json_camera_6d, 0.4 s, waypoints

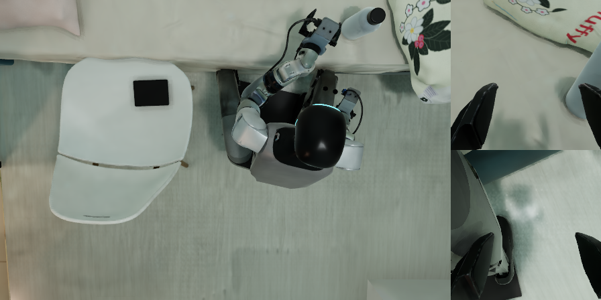R 446 -180 1616, 21 -51 83, 90 43 4, 78. L 302 -392 1228, 44 -86 24, 88 47 7, 77. Camera 1898, -1 14 -99
{"right": {"position": [0.446, -0.180, 1.616], "rotation": [0.376, -0.744, -0.552, 0.903, 0.428, 0.039], "gripper": 0.078}, "left": {"position": [0.302, -0.392, 1.228], "rotation": [0.174, -0.180, -0.968, 0.879, 0.472, 0.070], "gripper": 0.077}}

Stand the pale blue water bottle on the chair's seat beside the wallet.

{"right": {"position": [0.446, -0.180, 1.616], "rotation": [0.377, -0.744, -0.552, 0.903, 0.428, 0.039], "gripper": 0.078}, "left": {"position": [0.393, -0.329, 1.165], "rotation": [0.100, 0.043, -0.994, 0.709, 0.698, 0.101], "gripper": 0.078}}
